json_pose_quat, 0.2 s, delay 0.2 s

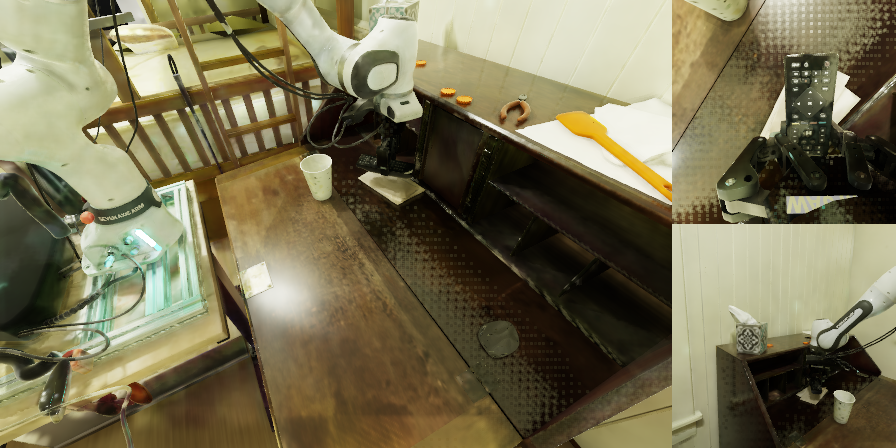R 631 -96 67, 0 -1 -100, 80 61 0, 56. Camera 238 -633 526, 25 65 -72, 89 -45 -8
{"arm": {"position": [0.631, -0.096, 0.067], "rotation": [0.002, 0.444, 0.896, -0.002], "gripper": 0.056}}

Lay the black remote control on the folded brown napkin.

{"arm": {"position": [0.627, -0.095, 0.069], "rotation": [0.000, 0.445, 0.896, -0.004], "gripper": 0.015}}
